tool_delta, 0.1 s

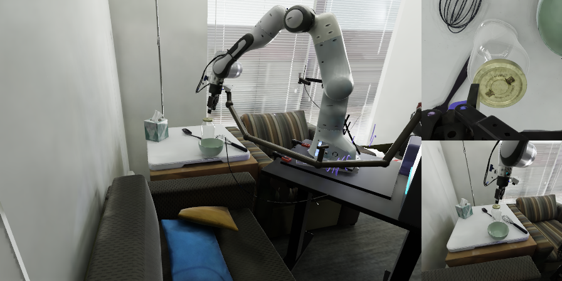R 9 359 1387, -16 99 2, -29 -3 -96, 87. Camera 584, 0 36 93, 100 -1 0

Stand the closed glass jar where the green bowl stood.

R486484508503501496501
